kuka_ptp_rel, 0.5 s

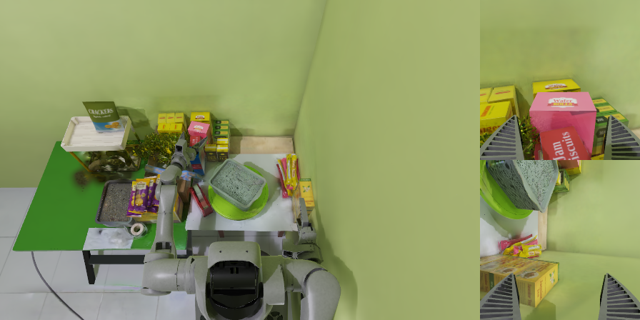R joints -144 17 14 -168 -81 19 3, 294 -254 308, 94 1 -34, 34 2 94, 119. L joints 43 13 -3 -99 -8 32 -17, 744 239 219, 93 -22 -28, -24 -97 0, 119. Camera -127 -32 1422, 51 2 -86, 1 -100 -2

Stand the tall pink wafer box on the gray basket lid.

L: PTP_REL {A1 -1.63, A2 -0.33, A3 0.69, A4 3.05, A5 0.38, A6 -1.49, A7 0.08}
